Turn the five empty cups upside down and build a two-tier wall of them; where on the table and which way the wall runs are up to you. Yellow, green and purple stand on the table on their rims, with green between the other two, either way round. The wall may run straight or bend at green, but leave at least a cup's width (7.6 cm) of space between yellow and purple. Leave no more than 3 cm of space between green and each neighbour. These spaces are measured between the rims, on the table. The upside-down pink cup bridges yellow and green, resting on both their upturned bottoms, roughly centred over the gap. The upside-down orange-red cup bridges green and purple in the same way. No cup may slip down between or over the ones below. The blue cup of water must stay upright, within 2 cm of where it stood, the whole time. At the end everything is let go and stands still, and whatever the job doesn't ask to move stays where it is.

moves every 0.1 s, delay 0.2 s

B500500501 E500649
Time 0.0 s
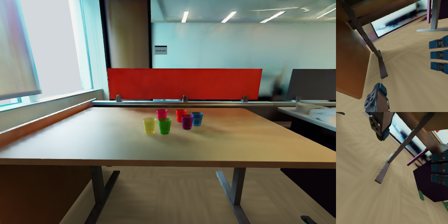C515 R629667359486571570401493487141e624638256 L393695330471537588596509527145e380644243 E500518

E500649
E500603
E500533
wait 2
R500500487
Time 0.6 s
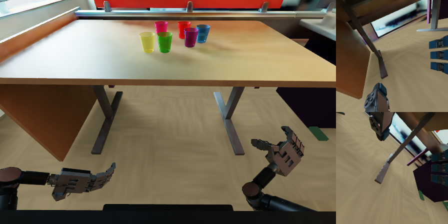C545 R625663359487571570401493488141e620634255 L389690332473537589596509526145e375640245 E500545

R501500474
R501501468
R500501465
R501502470
R501502476
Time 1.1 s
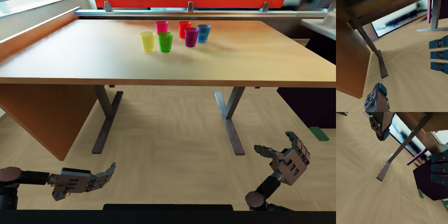C545 R625662347487570570401493488141e623635248 L389690332473537589596509526145e375640246 E500545

R500501487
R500501497
hold
hold
hold
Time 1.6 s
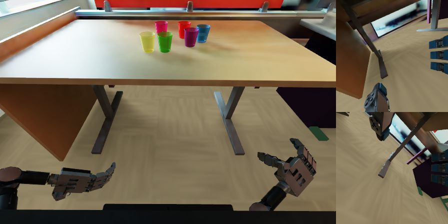C545 R625663339487571570401493488141e626635242 L389690332473537589596509526145e375639245 E500545

R500493500e500493500 L500493500e500493500
R500486500e500486500 L500486500e500486500
R500482500e500482500 L500482500e500482500
R500482500e500482500 L500482500e500482500
R500482500e500483500 L500483500e500483500
R500482500e500483500 L500483500e500483500
R500483500e500482500 L500482500e500482500
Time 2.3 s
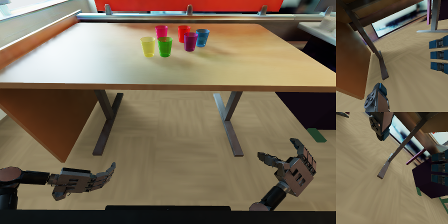C544 R628662341487571570401493488141e630635244 L392690332472537588596509527145e378639245 E500545

R500483500e499482500 L500482500e500482500
R500482500e500482500 L500482500e500482500
R500482500e500483500 L500482500e500483500
R500482500e500483500 L500483500e500483500
R500483500e500482500 L500483500e500482500
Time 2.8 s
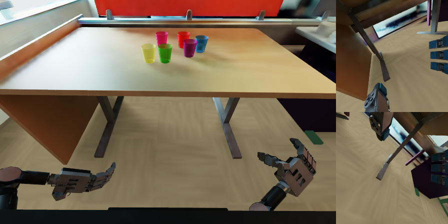C545 R627664341487571570401493489141e628636244 L391691335473537589596509526145e376641249 E500545

R500483500e500482500 L500482500e500482500
R500482500e500482500 L500482500e500482500
R500482500e500483500 L500483500e500483500
R500482500e500483500 L500483500e500483500
R500483500e500482500 L500482500e500482500
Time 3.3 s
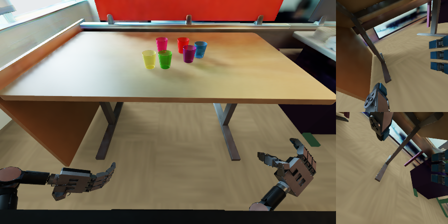C545 R625661339487571570401493488141e626633242 L388689332473537589596509526145e374638245 E500545

R500483500e500482500 L500482500e500482500
R500482500e500482500 L500482500e500482500
R500482500e500482500 L500482500e500482500
R500482500e500482500 L500483500e500482500
R500483500e500483500 L500483500e500483500
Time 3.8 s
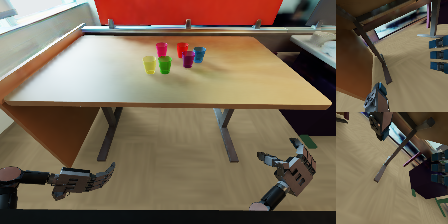C545 R627665343487571570401493488141e628637246 L391693335472537589596509526145e377642248 E500545

R500483500e500483500 L500482500e500483500
R500482500e500482500 L500482500e500482500
R500482500e500482500 L500482500e500482500
R500482500e500482500 L500482500e500482500
R500483500e500483500 L500483500e500483500
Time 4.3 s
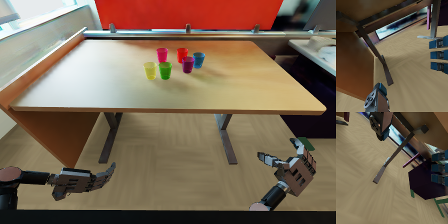C545 R623663342487571570401493488141e624635245 L386691335472537589596509526145e373640248 E500545

R500483500e500483500 L500483500e500483500
R500482500e500482500 L500482500e500482500
R500482500e500482500 L500482500e500482500
R500482500e500482500 L500483500e500482500
R500482500e500483500 L500483500e500482500
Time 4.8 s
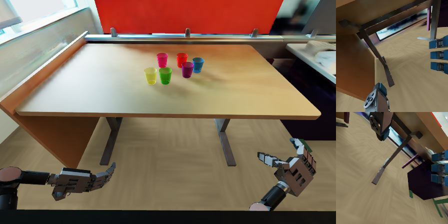C544 R627662338487571570401493488141e628635241 L390690331472537588596509526145e376639244 E500545

R500483500e500483500 L500482500e500483500
R501483500e500483500 L500482500e500483500
R500482500e500482500 L500482500e500482500
R500482500e500482500 L500482500e500482500
R500483500e500482500 L500483500e500482500
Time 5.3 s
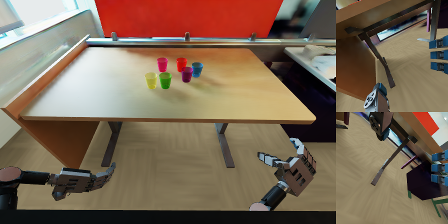C545 R628661340487571570401493488141e629633243 L391688332472537588596509526145e378638245 E500545

R500483500e500482500 L500483500e500482500
R500482500e500483500 L500482500e500482500
R500482500e500483500 L500482500e500483500
R500482500e500483500 L500482500e500483500
R500483500e500482500 L500483500e500482500
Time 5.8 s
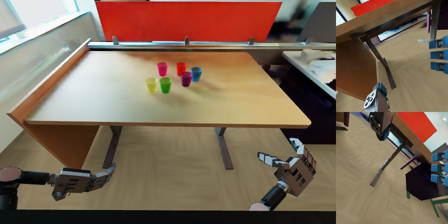C545 R625662342486571570401493487141e627635244 L389690332472537588596509527145e376639245 E500545

R500483499e500482500 L500483500e500482500
R500482500e500482500 L500482500e500482500
R500482500e500483500 L500482500e500482500
R500482500e500483500 L500482500e500483500
R500483500e500483500 L500482500e500483500
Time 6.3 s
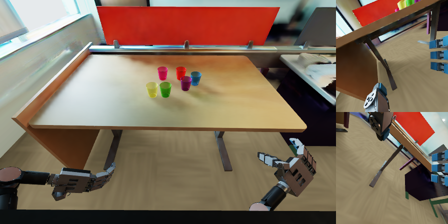C545 R627661340487571570401493488141e629634243 L391689332472537589596509526145e377638246 E500545

R500483500e500482500 L500483500e500482500
R500482500e500482500 L500483500e500482500
R500482500e500482500 L500482500e500482500
R500483500e500482500 L500482500e500482500
R500483500e500482500 L500482500e500482500
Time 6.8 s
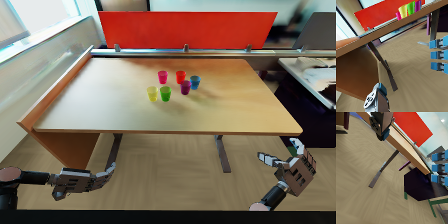C545 R627662339486571570401493488141e629634242 L391689330472537588596509527145e378639243 E500545

R500482500e500483500 L500483500e500483500
R500482500e500483500 L500483500e500483500
R500483500e500482500 L500482500e500482500
R500482500e500482500 L500482500e500482500
R500483500e500483500 L500483500e500483500
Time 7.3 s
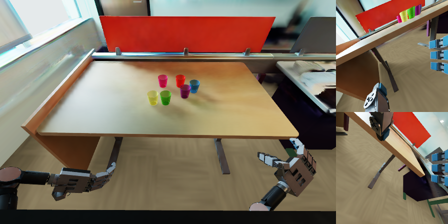C545 R627663339486571570401493488141e628636242 L390691331472537588596509527145e377640244 E500545

R500491500e500491500 L500491500e500491500
R500497500e500497500 L500497500e500497500
Re500500500 Le500500500
Re500500500 Le500500500
Re500500500 Le500500500
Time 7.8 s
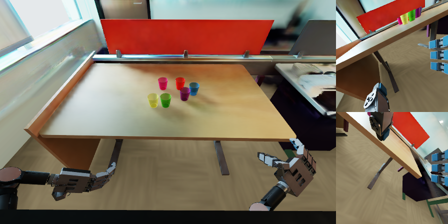C545 R628662340486571570401493487141e630634243 L391690331472537588596509527145e378639245 E500545

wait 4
R487493502500496504500 L505489506502503505500
R475486504501491507500 L509478513504506510500
R464479506502487510500 L513469519506509513500
R456475508501485512500 L515462523507512516500
R453474509502484513493 L516459524507512518500
R451473509502483514493 L517458525508512518500
R451473509501483514484 L516458524509513518492
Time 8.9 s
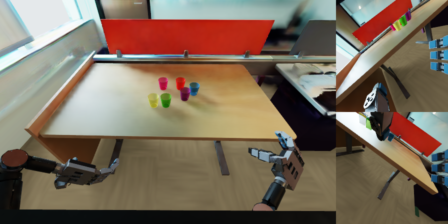C545 R609652344459564565409477466137e634633242 L397675340479523595594530514145e377637253 E500545

R452472509502484514483 L515459522509513518492
R452472509502484514486 L514461519509513517495
R451473509502483514484 L513462517509513516494e486480531
R451473509502483514494 L513463516510513516489e482477529
R451473509502483513495 L512464514510514516490
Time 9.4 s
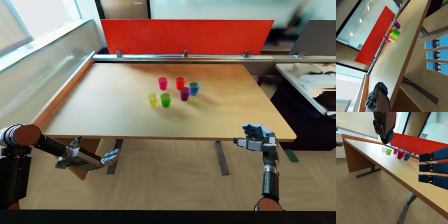C545 R581638349425546547434456439095e635632247 L405653351498503600580559499130e375629270 E500545

R451473509502483513500 L512465513510514516491
R451474509502484514500 L512465514511513516492e479465529
R452478509502484514500 L515468515512513516492e490470525
R452483510502484513500 L518472515512513516493
R457490509502486511500 L523476516513513514493
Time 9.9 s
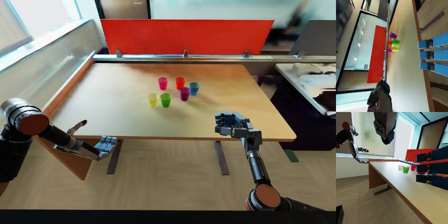C545 R554624354404521519472445421088e632631257 L412634359526487596557582496106e366615285 E500545

R463495507501487509500 L527479518514512513500
R470497506501490507500 L530485518514511513500e508482515
R476497505501492506500 L534489519515512513500e508483514
R487499502501496503500 L537492521516512513500
R498500501 L540495521516511512500
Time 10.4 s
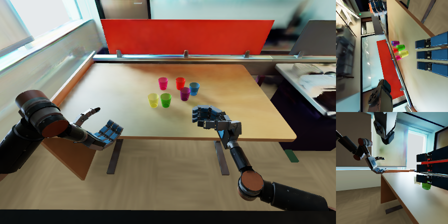C545 R533619357400501495503445417088e627628267 L427623369552474581533594509094e370606293 E500545

L540497519515511512500
L539498519515511511500
L534499516515512512500
L528501513515512513500
L519501509514511513500
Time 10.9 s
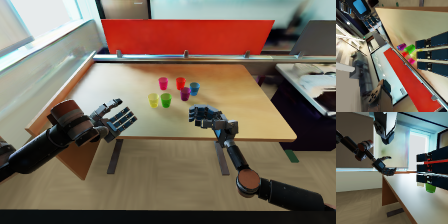C545 R531619358400500493506445416088e626627269 L448621381575467558515593533095e380605296 E500545

L513502505513511514500
L506503501513512515500
L499504498512512515500
L491505494512511516500
L485506490511511517500
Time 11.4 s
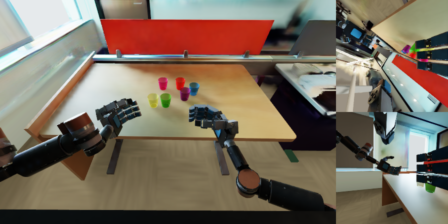C545 R531619358400500493506445416088e626627269 L456621384593479530501583556095e377604296 E500545

L481507487510511517500
L477506486510511517500
L476507485510511517500
L476507485511510517500
L477507485510510518500
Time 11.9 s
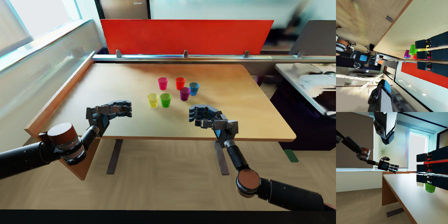C545 R531619358400500493506445416088e626627269 L447624377600507506491568573095e360599293 E500545

L476507485510511518500
L476506486510511517500
L476507485510510517500
L476506485510511518500
L476507485510511518500
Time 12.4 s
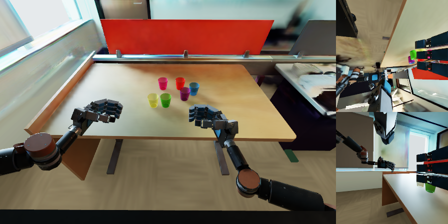C545 R531619358400500493506445416088e626627269 L435628369591540491488547587095e344591287 E500545

L476506486511510517500
L477507485510510517500
L477507485510511517500
L476506486510511517500
L476507486510510518500
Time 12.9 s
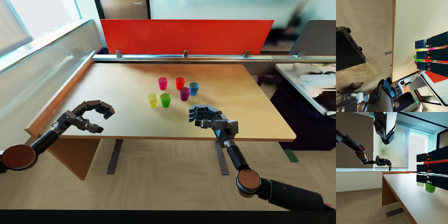C545 R531619358400500493506445416088e626627269 L422631360569571485496525597095e332582280 E500545

L477507485510510518500
L476506485510510517500
L476506486510511517500
L477507485510511518500
L477507485510510518500
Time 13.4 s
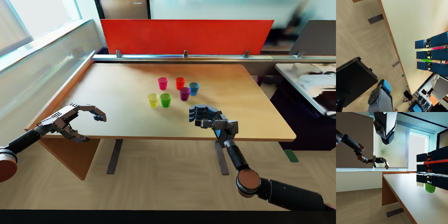C545 R531619358400500493506445416088e626627269 L410635352538592490512506599094e325575273 E500545

L479505487509509515500
L481504489508508513500e493495488
L485504491506506511500e494498488
L488504493505505509500
L494502497503503504500
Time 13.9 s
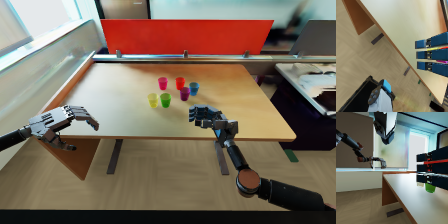C545 R531619358400500493506445416088e626627269 L399638344509600502529495596094e321569267 E500545

hold
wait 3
B504497500
B508494500
B512491500
B515489500
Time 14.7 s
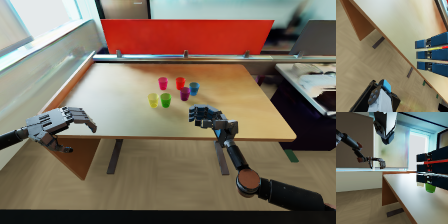C545 R531619358400500493506445416088e626627269 L397639343503600506533494594094e321568266 E500545

B516487500
B517487500
B517487500
B517487500
B517487500
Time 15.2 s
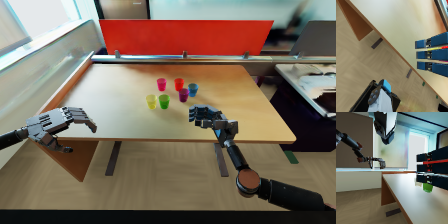C546 R533621357400500493506445416088e628630267 L398641342503600506533494594094e322570265 E500545

B516487500
B516487500
B516487500
B517487500
B517487500
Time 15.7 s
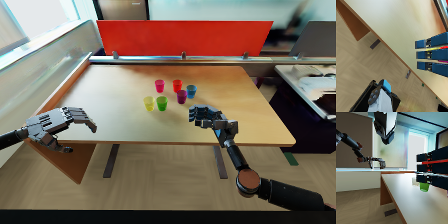C545 R531619357400500494505445416088e625627268 L396638343503600506533494594094e320568266 E500545

B517487500
B517487500
B517487500
B517487500
B516487500
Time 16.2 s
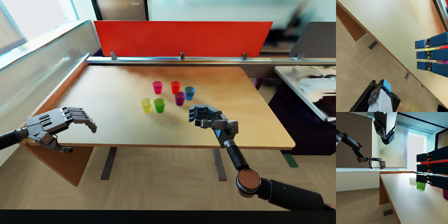C545 R532620362400500493506445416088e627628273 L397639347503600506533494594094e322569270 E500545

B516487500
B516487500
B517487500
B517487500
B517487500
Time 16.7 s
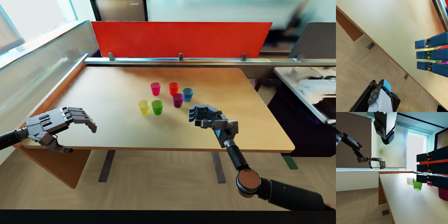C545 R530620358400500494505445416088e625628268 L396640345503600506534494594094e319569268 E500545

B517487500
B517487500
B516487500
B516487500
B516487500
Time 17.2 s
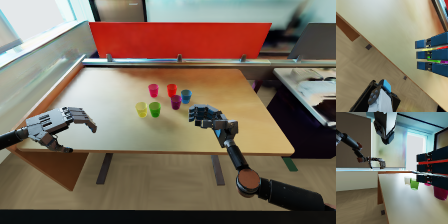C545 R530619358400500495505445416088e623627267 L395639345503600506534494594094e318568269 E500545

B517487500
B517487500
B517487500
B517487500
B517487500
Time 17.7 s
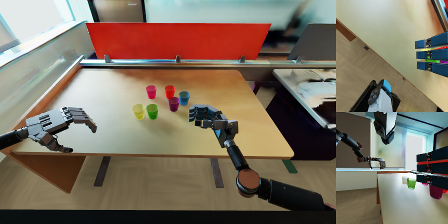C545 R530618358400500494505445416088e624626268 L396638345503600506534494594094e319567268 E500545

B517487500
B516487500
B516487500
B516487500
B517487500
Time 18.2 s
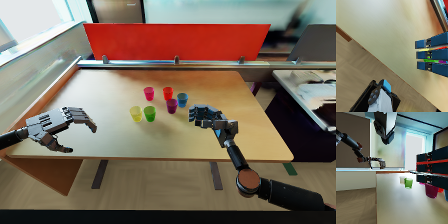C545 R532619356400500494505445416088e626627266 L397638343503600506534494594094e321568267 E500545

B517487500
B517487500
B517487500
B517487500
B517487500
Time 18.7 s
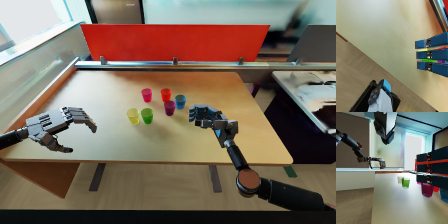C545 R528622356400500494505445416088e623630266 L394642342503600506533494594094e318571265 E500545

B517487500
B516487500
B516487500
B516487500
B517487500
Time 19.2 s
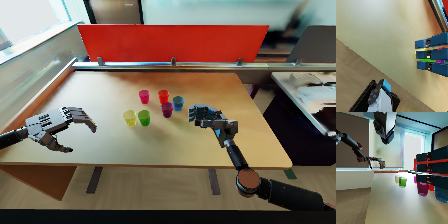C545 R532615360400500494506445416088e627623270 L398635345503600506533494594094e322564269 E500545

B517487500
B517487500
B517487500
B517487500
B517487500
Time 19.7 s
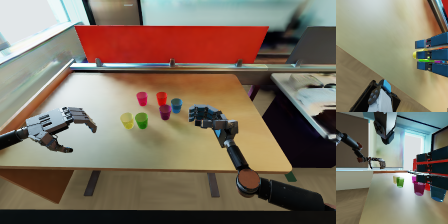C546 R532621356400500494505445416088e626629266 L397641342503600506534494594094e321570266 E500545

B516487500
B516487500
B516487500
B517487500
B517487500
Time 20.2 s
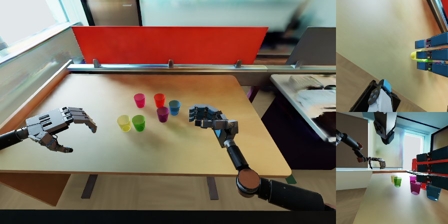C546 R532624356400500495505445416088e626632266 L398643343503600506534494594094e321573267 E500545

B517487500
B517487500
B517487500
B517487500
B516487500
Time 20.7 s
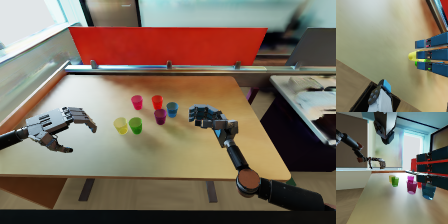C545 R530620358400500494505445416088e624628269 L395639345503600506534494594094e319569268 E500545

B516487500
B516487500
B517487500
B517487500
B517487500
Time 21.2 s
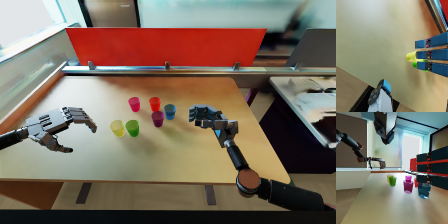C545 R530619356400500493506445416088e625627266 L395639341503600506533494594094e319568264 E500545

B517487500
B517487500
B517487500
B516487500
B516487500
